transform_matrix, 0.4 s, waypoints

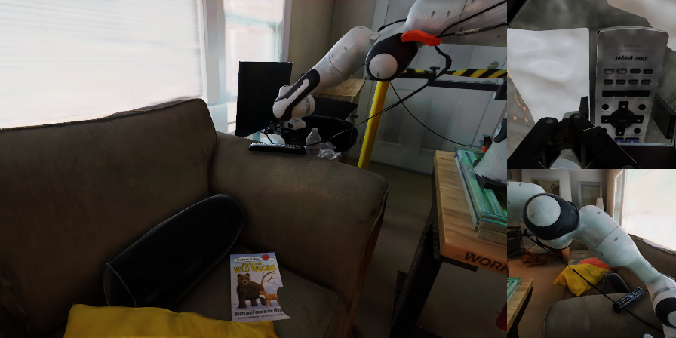R 684 -232 305, -8 -2 -100, 26 -97 0, 64. Camera 235 795 756, 49 -77 -41, -84 -54 1
matrix: 0.962 0.262 -0.081 0.684 0.261 -0.965 -0.024 -0.232 -0.084 0.002 -0.996 0.305; gripper: 0.064

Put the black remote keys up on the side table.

matrix: 0.962 0.260 -0.085 0.682 0.259 -0.966 -0.024 -0.233 -0.088 0.001 -0.996 0.351; gripper: 0.063
